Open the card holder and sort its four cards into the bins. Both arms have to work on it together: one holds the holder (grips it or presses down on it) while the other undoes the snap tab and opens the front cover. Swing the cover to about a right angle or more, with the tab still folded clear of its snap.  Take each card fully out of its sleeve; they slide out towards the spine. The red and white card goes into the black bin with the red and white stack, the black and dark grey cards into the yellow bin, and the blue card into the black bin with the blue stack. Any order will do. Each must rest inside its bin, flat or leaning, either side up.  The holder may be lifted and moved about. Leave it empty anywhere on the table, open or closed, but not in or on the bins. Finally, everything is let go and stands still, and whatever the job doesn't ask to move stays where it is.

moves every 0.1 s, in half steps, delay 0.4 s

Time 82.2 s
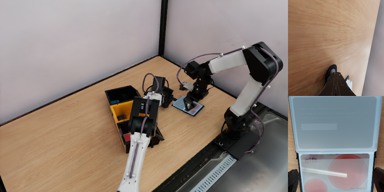C540 R558697462486598511565501576088 L534700484550556565537417543000

R508518491 L495570472479500506500
R508518491 L496570473479500506500
R508516491 L495572472479500506500
R505512494 L495570472479500506500
R506510492 L496570473479502506500
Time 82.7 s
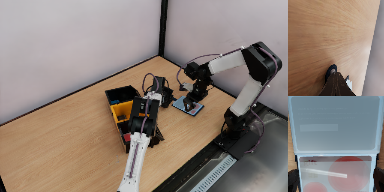C540 R557698462486598511565501576088 L534700484550556565537417543000

R506510492 L496572473479502506500
R506510492 L496570473479500506500
R506510492497502497495 L496570473479500506500
R506510492497502497495 L496570473479500506500
R508510491497502497494 L496570473480500504500
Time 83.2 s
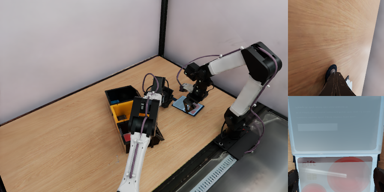C540 R558699462486598512565500576088 L534700484550556565537417543000

R509510489497500497494 L498570472480502504500
R509510489495500496495 L496572473479502506500
R509510489495500496495 L496572473479500506500
R509510489495500496507 L496570473479500506500
R509510489 L495572472479500506500
R509510489 L495570472479500506500
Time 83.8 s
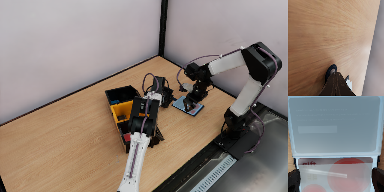C540 R557699463485598512566500576084 L534700484550556565537417543000

R509510489 L496570473480500504500
R509510489 L496570473480500504500
R509510489 L495572472479502506500
R509510489 L496570473479502506500
R509510489 L496572473479500506500
R508506491 L495570472479500506500
R506500492 L495572472479500506500
R504494495 L495572472479500506500
R501490498 L496572473479500506500
R497486503 L496570473480502504500
R492484506 L496570473480502504500
R487484512 L496570473479502506500
R480484517 L495570472479500506500
R476484522 L495570472479500506500
